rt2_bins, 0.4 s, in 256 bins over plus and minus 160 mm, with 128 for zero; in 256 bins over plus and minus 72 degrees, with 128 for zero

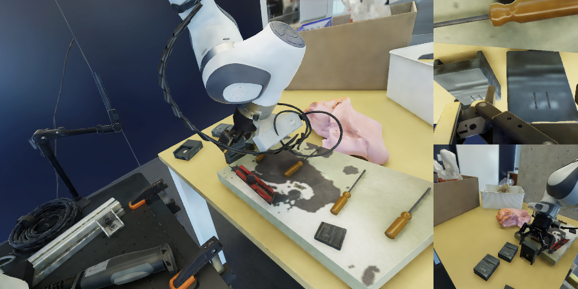R 585 96 54, -4 57 -82, -100 -8 0, 87. Camera 294 -361 377, 39 78 -49, 81 -55 -22

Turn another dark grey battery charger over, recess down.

0 128 128 128 129 128 128 117
